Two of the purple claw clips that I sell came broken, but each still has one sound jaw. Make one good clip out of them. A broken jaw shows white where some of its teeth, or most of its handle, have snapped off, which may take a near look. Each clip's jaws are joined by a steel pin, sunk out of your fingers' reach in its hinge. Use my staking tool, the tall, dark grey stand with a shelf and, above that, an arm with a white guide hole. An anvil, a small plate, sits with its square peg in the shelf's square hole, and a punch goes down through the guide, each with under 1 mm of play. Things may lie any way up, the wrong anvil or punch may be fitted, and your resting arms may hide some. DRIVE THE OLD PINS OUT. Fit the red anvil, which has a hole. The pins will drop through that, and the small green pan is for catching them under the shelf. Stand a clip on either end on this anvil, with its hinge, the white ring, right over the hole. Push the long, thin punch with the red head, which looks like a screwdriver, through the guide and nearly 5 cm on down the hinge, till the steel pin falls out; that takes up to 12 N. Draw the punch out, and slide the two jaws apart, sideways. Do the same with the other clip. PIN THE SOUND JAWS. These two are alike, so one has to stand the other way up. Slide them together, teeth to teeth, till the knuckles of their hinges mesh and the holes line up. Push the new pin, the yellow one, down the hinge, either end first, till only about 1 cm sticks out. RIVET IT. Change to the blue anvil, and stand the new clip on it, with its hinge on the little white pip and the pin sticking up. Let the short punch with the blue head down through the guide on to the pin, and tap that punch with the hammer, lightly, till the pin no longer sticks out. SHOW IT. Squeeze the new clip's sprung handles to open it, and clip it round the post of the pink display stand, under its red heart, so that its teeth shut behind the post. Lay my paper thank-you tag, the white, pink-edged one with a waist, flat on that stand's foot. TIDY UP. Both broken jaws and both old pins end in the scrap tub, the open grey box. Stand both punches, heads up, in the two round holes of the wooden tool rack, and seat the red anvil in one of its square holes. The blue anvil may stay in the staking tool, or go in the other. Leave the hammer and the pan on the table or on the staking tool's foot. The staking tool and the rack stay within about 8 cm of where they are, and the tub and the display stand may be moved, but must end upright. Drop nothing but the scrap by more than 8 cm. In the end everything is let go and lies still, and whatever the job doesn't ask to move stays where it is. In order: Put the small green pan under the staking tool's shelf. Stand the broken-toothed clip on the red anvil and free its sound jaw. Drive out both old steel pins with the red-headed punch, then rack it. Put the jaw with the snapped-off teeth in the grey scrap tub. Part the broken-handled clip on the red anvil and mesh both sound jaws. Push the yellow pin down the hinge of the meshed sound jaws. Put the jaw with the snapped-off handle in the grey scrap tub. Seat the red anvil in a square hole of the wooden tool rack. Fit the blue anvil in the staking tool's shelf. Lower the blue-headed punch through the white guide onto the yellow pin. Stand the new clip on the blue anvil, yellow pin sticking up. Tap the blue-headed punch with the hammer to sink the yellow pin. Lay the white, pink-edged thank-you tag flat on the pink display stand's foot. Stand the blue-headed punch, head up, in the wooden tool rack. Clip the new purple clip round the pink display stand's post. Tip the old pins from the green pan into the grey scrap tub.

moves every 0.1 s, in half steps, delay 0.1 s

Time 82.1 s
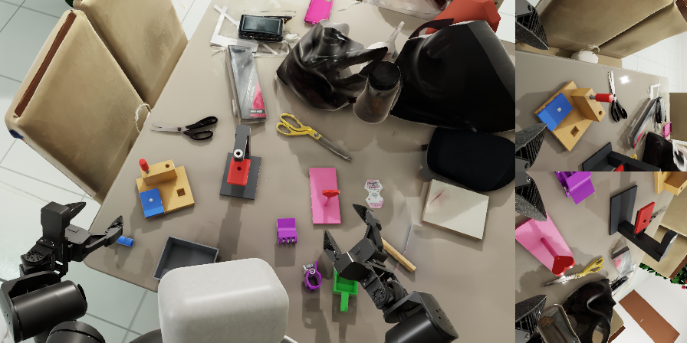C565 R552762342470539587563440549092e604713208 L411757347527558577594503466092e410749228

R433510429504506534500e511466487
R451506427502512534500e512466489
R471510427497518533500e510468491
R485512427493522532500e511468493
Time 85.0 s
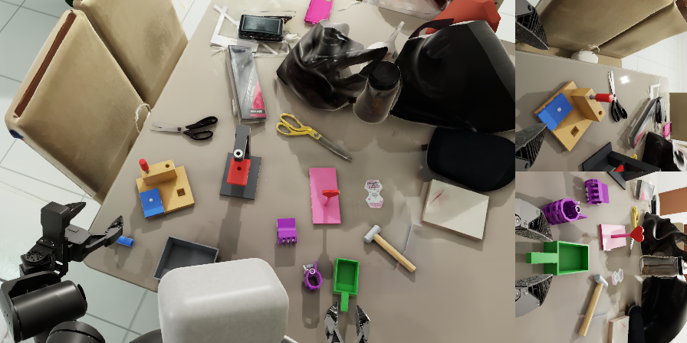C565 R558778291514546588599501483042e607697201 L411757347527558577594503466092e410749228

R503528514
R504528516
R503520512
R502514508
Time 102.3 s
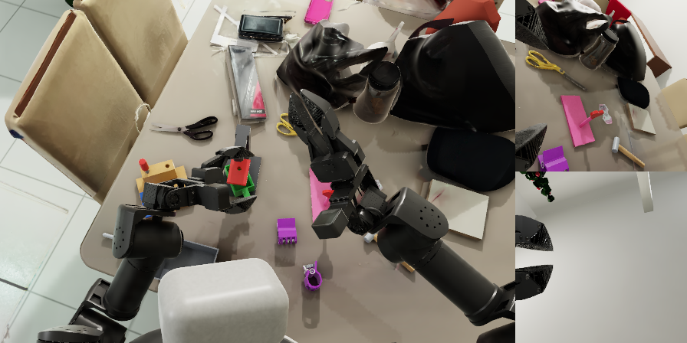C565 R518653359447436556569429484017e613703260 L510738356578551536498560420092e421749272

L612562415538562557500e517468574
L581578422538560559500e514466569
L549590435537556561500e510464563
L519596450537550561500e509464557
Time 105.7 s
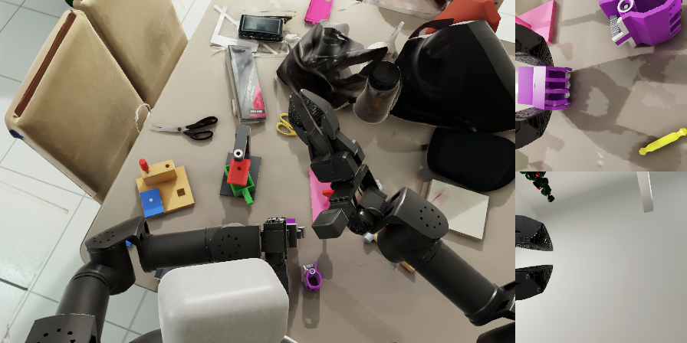C565 R518653359447436556569429484017e612703260 L524788339517592535401516505047e428730303

L508434506
L507476505e497484513
Le496490509
hold
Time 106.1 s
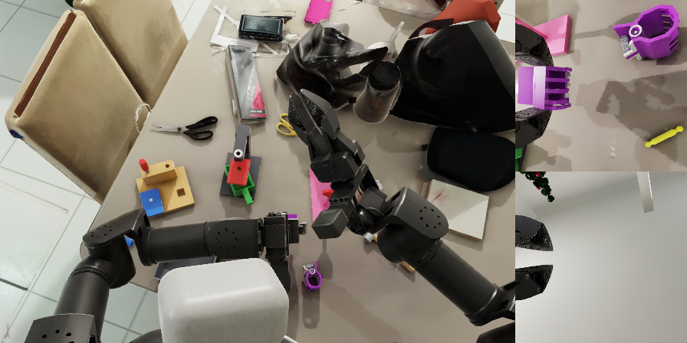C565 R518653359447436556569429484017e612703260 L525780340518592536402517505047e428728305

hold
hold
L497490507503504497490e489494505
L492468520511514493490e468480513
L481440533519528494490e442462524
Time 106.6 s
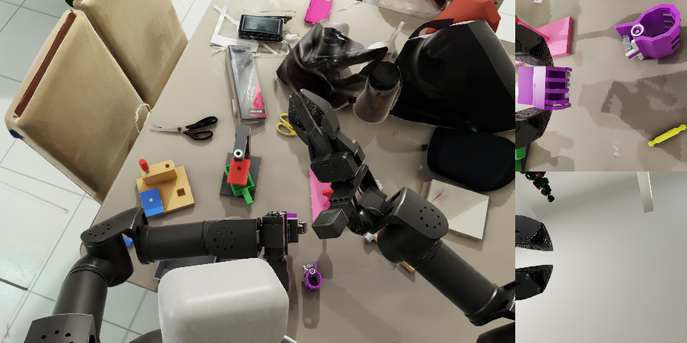C565 R518653359447436556569429484017e612703260 L525777341522590538402519511047e423724307

L469412536527542492490e418442529
L459392526531550491490e399422525
L441384501532556497490e387408516
L426388474531562501490e383400500
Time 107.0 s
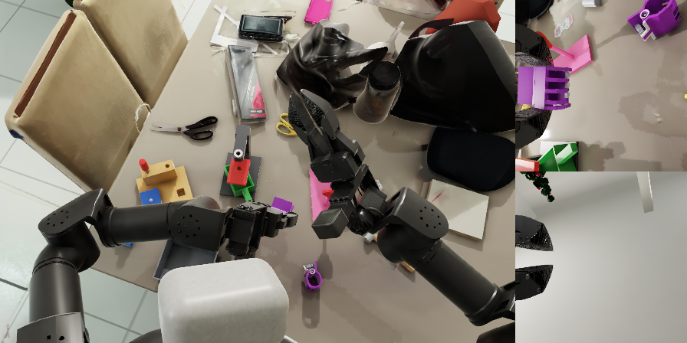C565 R518653359447436556569429484017e612703260 L517758343542580542415518549047e406711310

L412402446528562506490e383400484
L400426429524556513490e392404467
L397448419519550518490e408416457
L403468424515540519490e426432455
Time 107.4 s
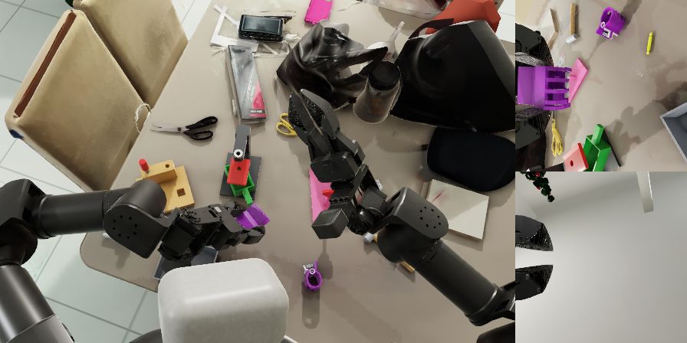C565 R518653359447436556569429484017e612703260 L501744330553578535440505580047e387695307

L421482440510528516490e444450460
L451492464507516511490e467470473
L481496490503506503490e487488489
L496498499
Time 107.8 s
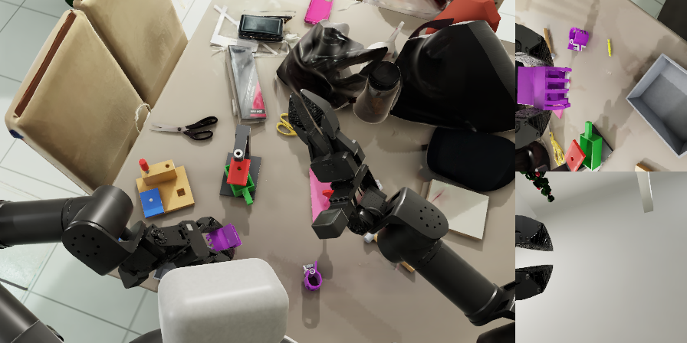C565 R518653359447436556569429484017e612703260 L487741319551581529456495590047e376686300

hold
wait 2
R481508490503496493500e500496502
R433528458506482472500e505484503
R385568418510468446500e511466504
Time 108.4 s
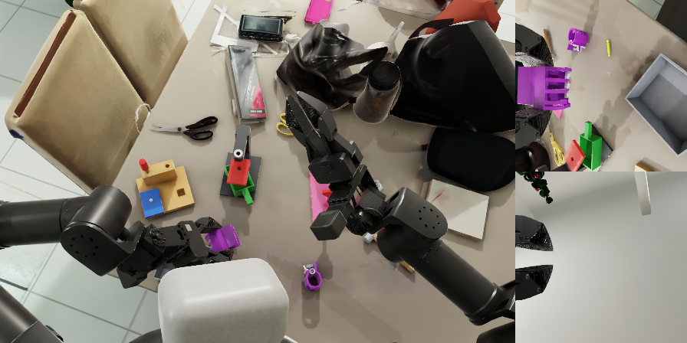C565 R514654356441439553565425486017e613702260 L487740319551581530456495590047e376686300

R369618386516460425500e513452503
R386676368517458406500e516444498
R438718373516462398500e516444490
R497732390514468400500e515450484
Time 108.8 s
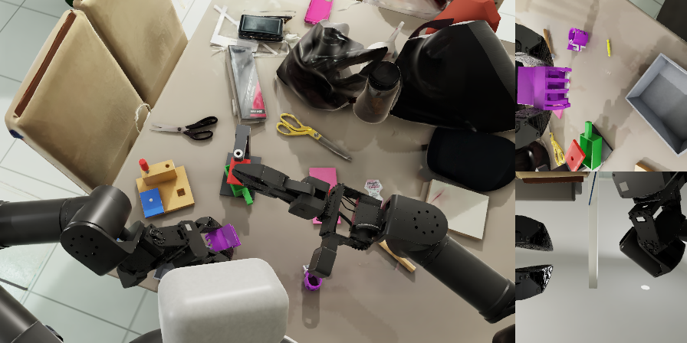C565 R489692328403493522504401488017e616692260 L487740319551581530456495590047e376686300

R544714416512474411500e511458483
R565666444511482430500e509468484
R553598473507492457500e505482487
R523534491503498485500e503492493
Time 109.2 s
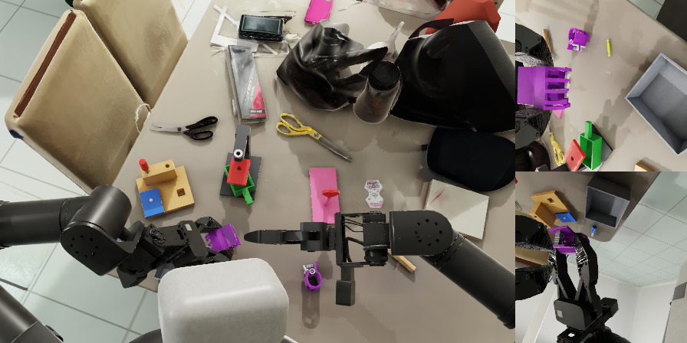C565 R499727315410542510457412478017e617685257 L487740319551581530456495590047e376686300

R503506495
R499500496
hold
hold
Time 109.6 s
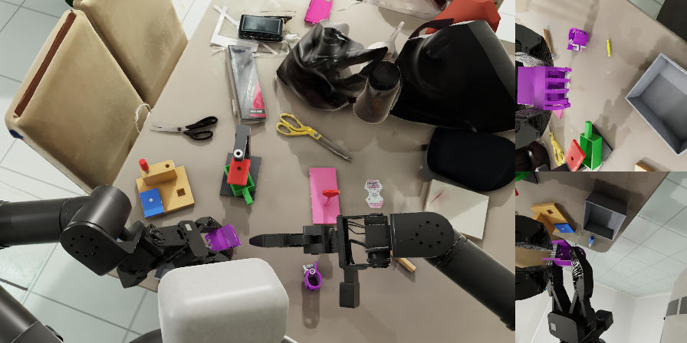C565 R500728315410543510456413477017e618685257 L487740319551581530456495590047e376686300

R492502500
R484506500
R479508499
R483510498
R485508499
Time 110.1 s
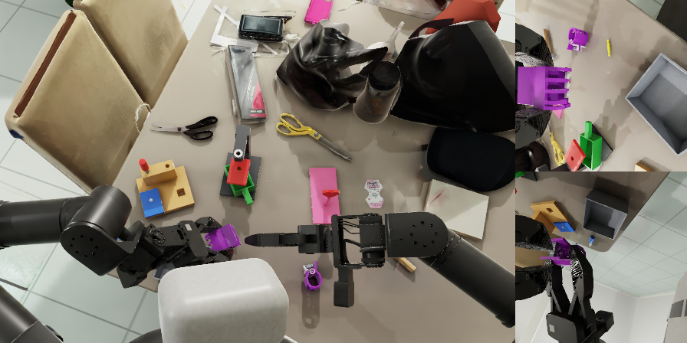C565 R497729316410542510456413477017e617686259 L487740319551581530456495590047e376686300

R485508499
R487508499
R489506496
R489506498
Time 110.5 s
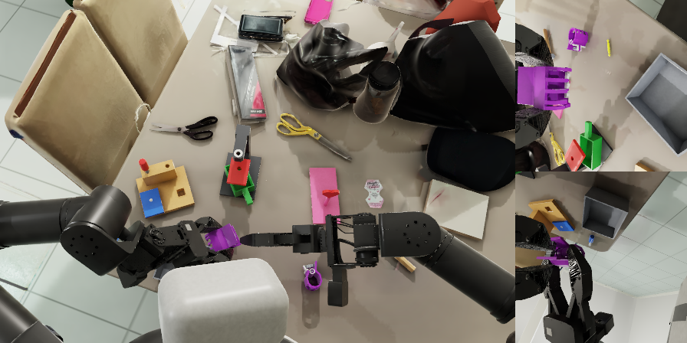C565 R495730316410543510456413477017e616687260 L487740319551581530456495590047e376686300

R489506498
R491506498
R491506498
R491504498498498498500
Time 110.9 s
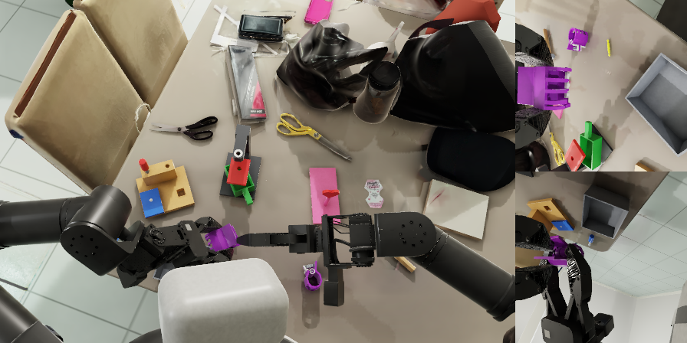C565 R493731317410543510456413477017e616688262 L487740319551581530456495590047e376686300

R493504497
R494504501
R495504503
R495504503
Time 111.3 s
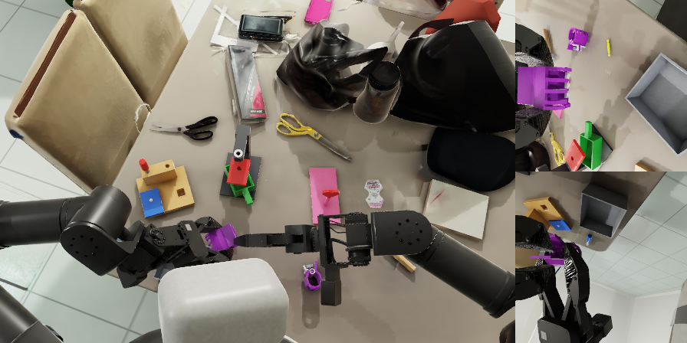C565 R491731316410543509456413477017e615689263 L487740319551581530456495590047e376686300

R495504503
R494506501
R494506501
R494506501
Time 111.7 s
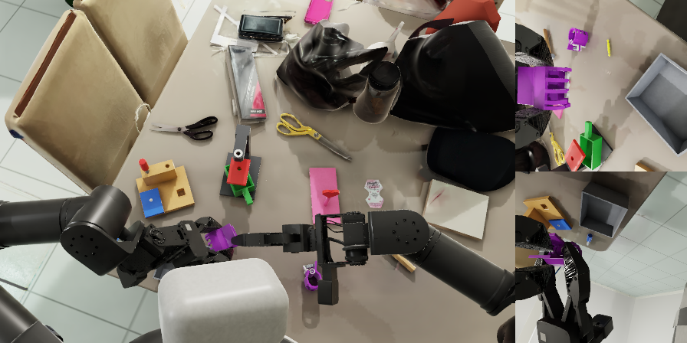C565 R490732317410543509456413477017e615689264 L487740319551581530456495590047e376686300

R496504501
R500504500500500500483
R502504500500500500483
R500502500500502500490
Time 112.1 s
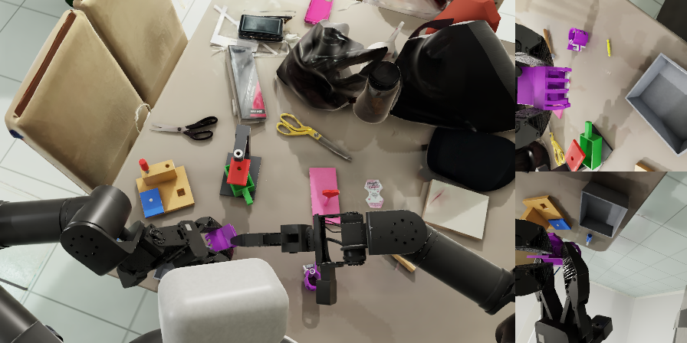C565 R490732317410543509456413477007e615689265 L487740319551581530456495590047e376686300

hold
hold
hold
hold
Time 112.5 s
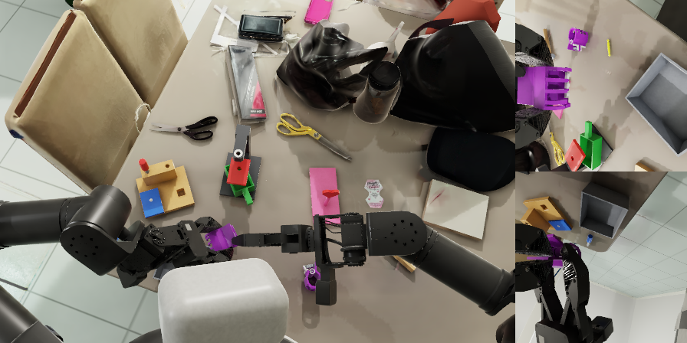C565 R490733317410543510456413477003e615689265 L487740320551581530456495590047e376686300

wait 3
L500500500500500500518
L500500500500500500518
L500500500500500500516
L500500500500500500507
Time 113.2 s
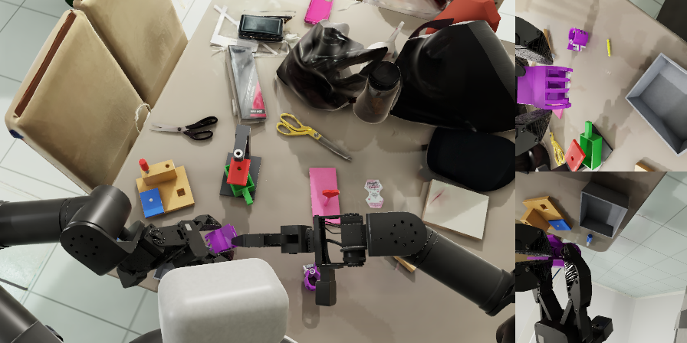C565 R489733316410543510456413477003e615690264 L487740320551581530456495590060e376686300

hold
hold
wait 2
L476464487
L455428473
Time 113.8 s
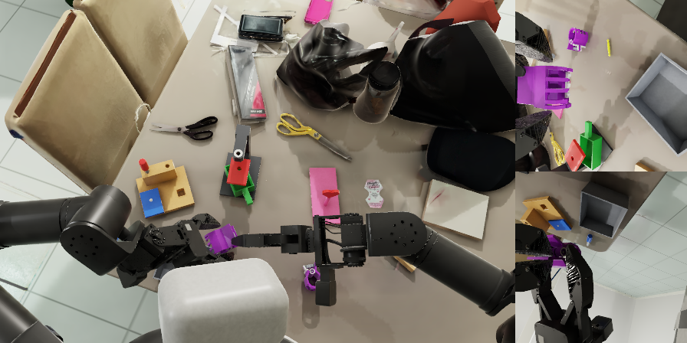C565 R489733316410543510456413477003e615690264 L485738317551581528456496590064e374683298

L453402482
L460392487
L479432499506500501500
L494474510506498499500
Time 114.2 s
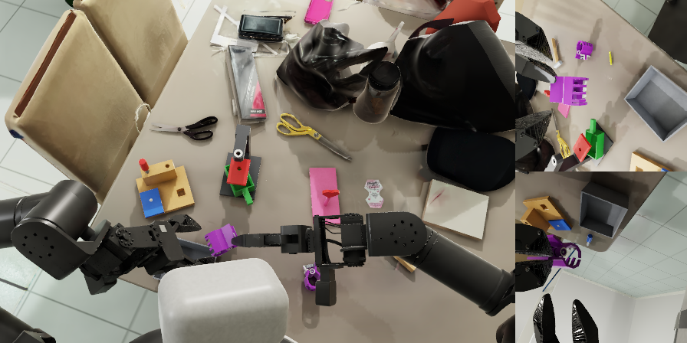C565 R489733316410543510456413477003e615690264 L478722313551581529456496590064e369675292

hold
hold
hold
hold
